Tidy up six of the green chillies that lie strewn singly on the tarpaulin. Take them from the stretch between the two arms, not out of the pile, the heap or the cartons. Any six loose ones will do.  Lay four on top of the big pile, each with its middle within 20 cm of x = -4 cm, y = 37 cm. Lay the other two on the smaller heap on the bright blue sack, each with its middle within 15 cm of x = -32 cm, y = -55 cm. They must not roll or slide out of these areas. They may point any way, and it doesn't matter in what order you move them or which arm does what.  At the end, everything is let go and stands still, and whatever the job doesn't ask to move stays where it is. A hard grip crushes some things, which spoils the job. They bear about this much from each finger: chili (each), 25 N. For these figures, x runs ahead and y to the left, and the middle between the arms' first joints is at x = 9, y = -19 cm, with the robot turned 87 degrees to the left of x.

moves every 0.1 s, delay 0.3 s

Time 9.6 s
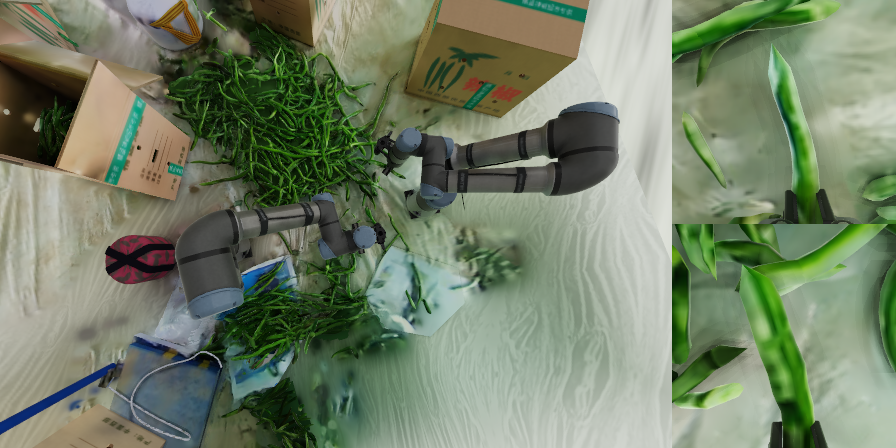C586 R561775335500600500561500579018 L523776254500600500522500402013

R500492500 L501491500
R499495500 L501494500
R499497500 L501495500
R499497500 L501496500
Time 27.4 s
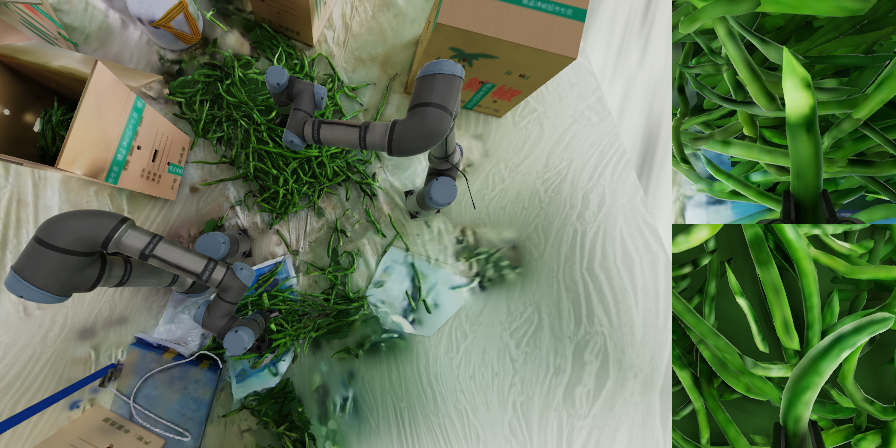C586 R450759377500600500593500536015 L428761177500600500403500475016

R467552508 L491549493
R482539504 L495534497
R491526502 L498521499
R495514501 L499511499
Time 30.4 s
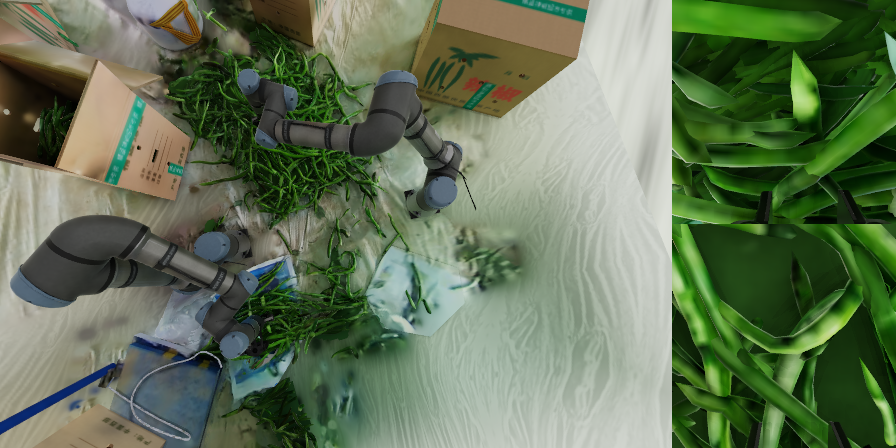C586 R428769383500600500596500528040 L422771171500600500404500472040

R582490473500495500500 L581489573500494500500
R588498471500495500500 L585498577500493500500
R590503470500494500500 L587503579500493500500
R592506469500494500500 L588506580500492500500
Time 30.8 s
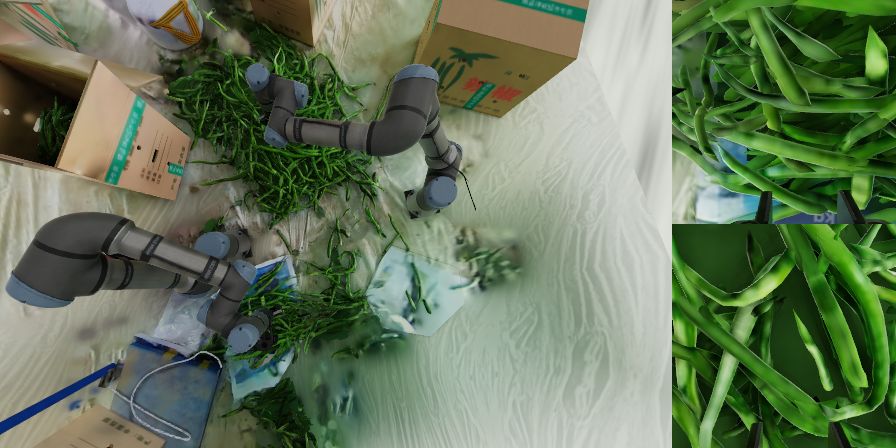C586 R440760378500600500595500530040 L435760182500600500405500469040

R592507469500493500500 L588507580500492500500
R592508469500493500500 L588508580500492501500
R592508470500493500500 L589508580500492501500
R592508470500493500500 L589509580500492501500
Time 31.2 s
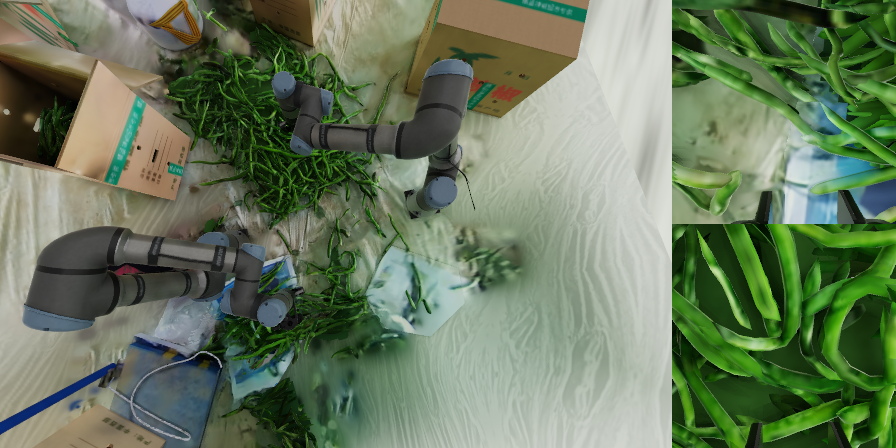C586 R462760371500600500594500534040 L456760200500600500407500464040

R593509470500493500500 L589509581500492500500
R593509470500493500500 L589509581500492500500
R593509470500494500500 L589509581499493500500
R592509470500494500500 L589509580499493500500
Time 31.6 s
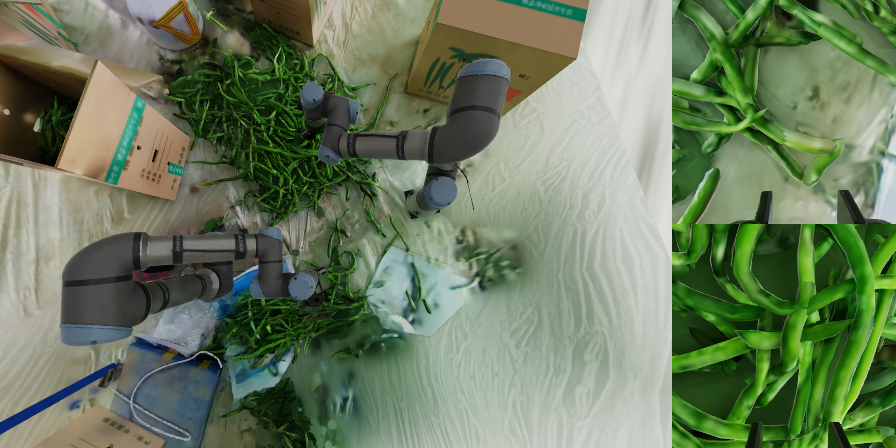C586 R484762364500600500592500540040 L478762219500600500410500457040

R592509470500494500500 L589509580499493500500
R592509470500495500500 L589509580500494500500
R587509471500496500500 L587509578500494500500
R582508473500496500500 L584509575500495500500
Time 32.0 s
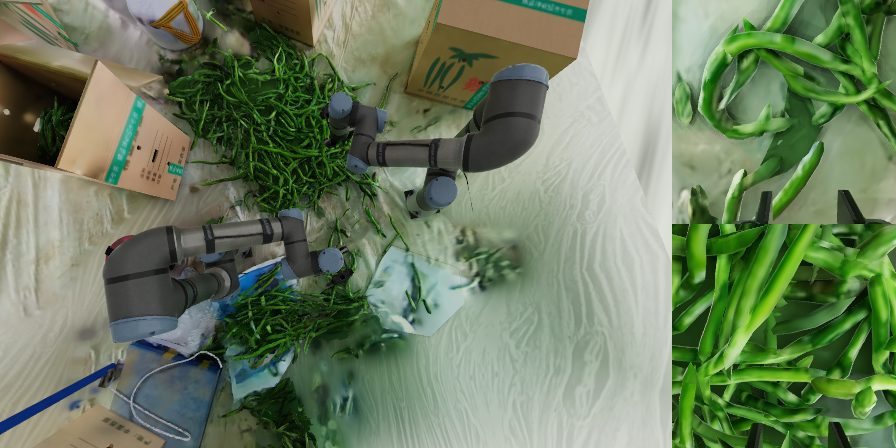C586 R506764357500600500589500545040 L499763238500600500412500452040

R567507478 L570509564500497500500
R555506482 L558508553
R536505488 L538506536
R523503493 L523504522
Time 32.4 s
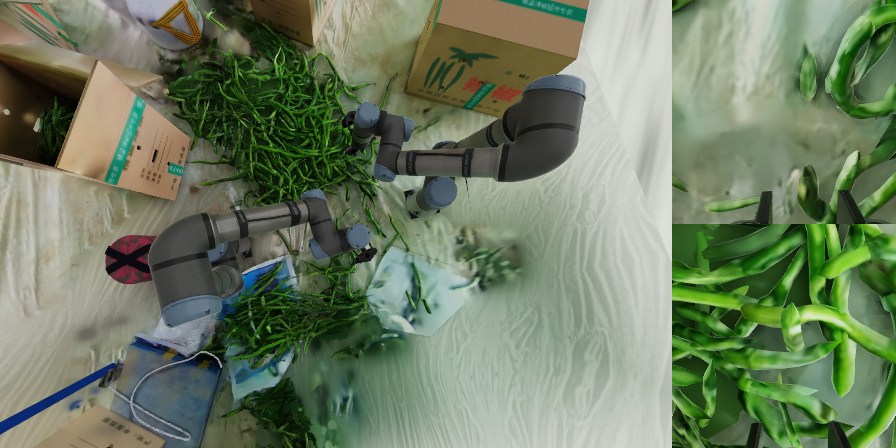C586 R527765350500600500588500548040 L520765256500600500415500447040

R512502496 L512503512
R506501498 L505502506
R503501499 L502502503
L500502502
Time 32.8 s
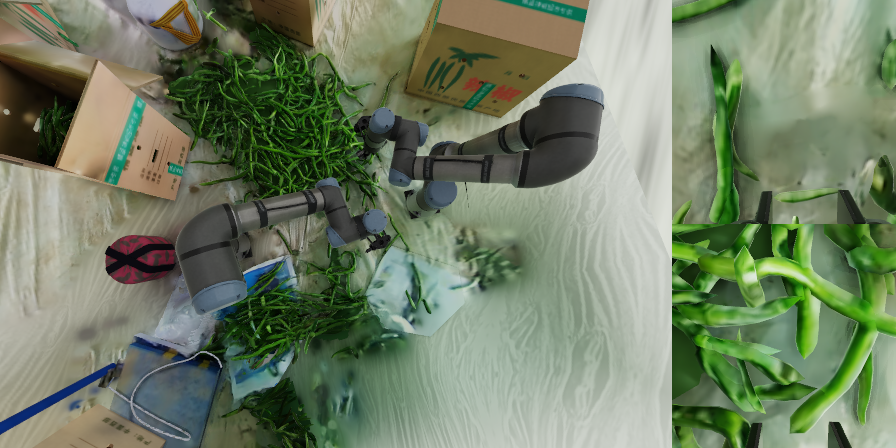C586 R537766347500600500587500549040 L531766266501600500415501447040

hold
hold
hold
hold
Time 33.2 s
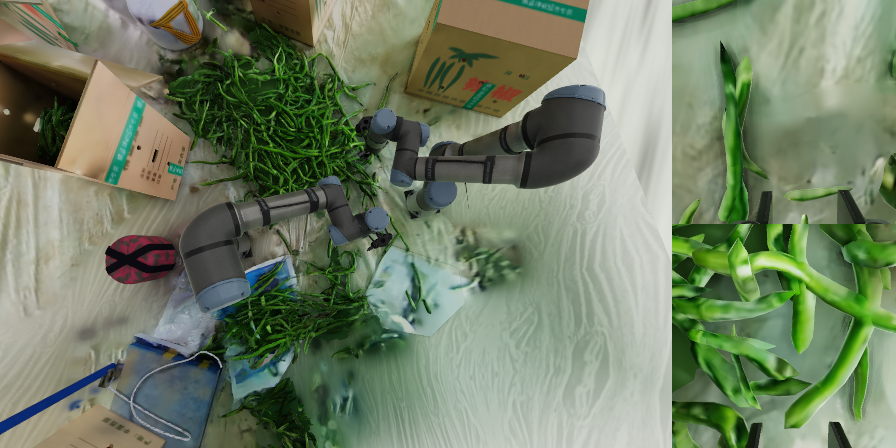C586 R538767346500600500587500549040 L532767268500600500415500447040

hold
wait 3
L501498499
hold
hold
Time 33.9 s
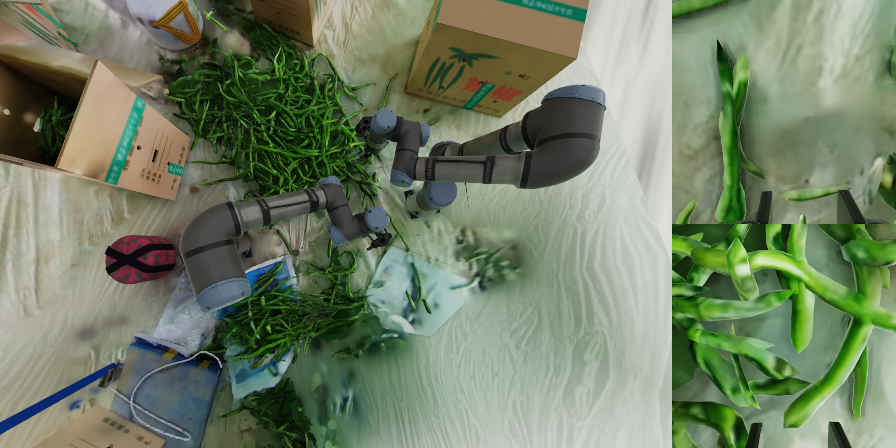C586 R538767346500600500587500549040 L532767267500600500415500447040

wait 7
R507505505 L507507503500499501500
R514511511 L515512506500498501500
R526522521 L530524511500495501500
R538533529 L543535515500493501500
R536537528 L541538515500493500500
R532538523 L536539513500494500500
R523529515 L524530509500496500500
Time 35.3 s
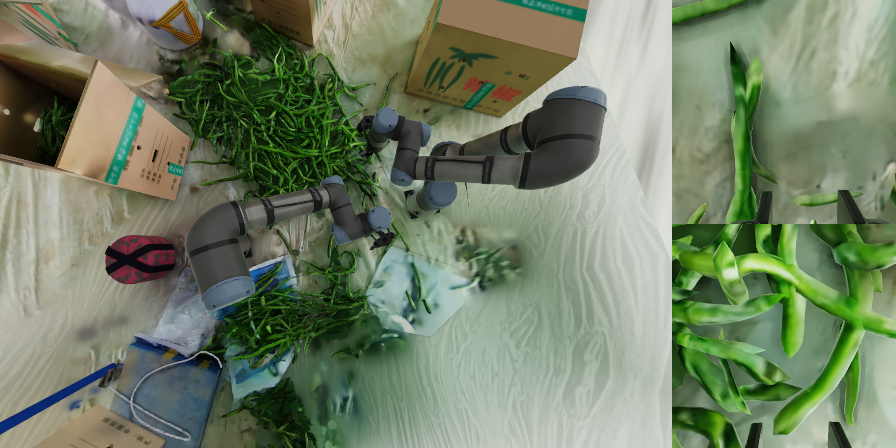C586 R540769349499600501587500549040 L536769269500600500416500445040

R515519509 L514521505
R509511504 L507513502
R505506502 L504507501
R503504500 L502504500
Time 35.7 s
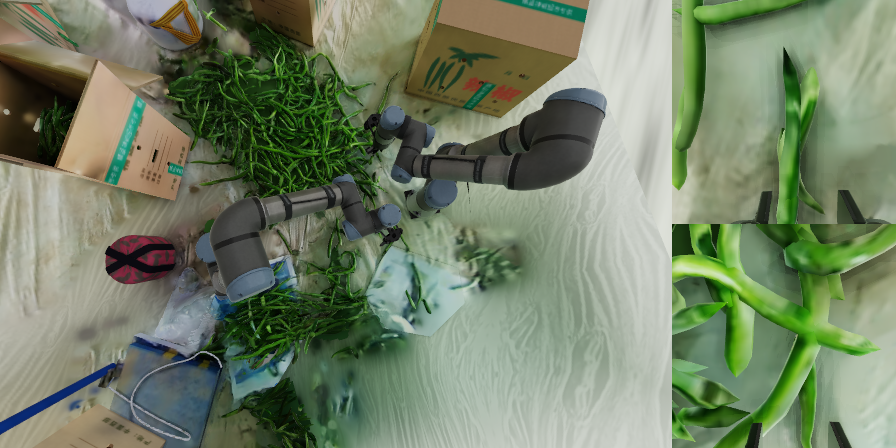C586 R548777355499600501587500549040 L545777272500600500419500441040

R502502500 L501503500
R502502499
hold
hold
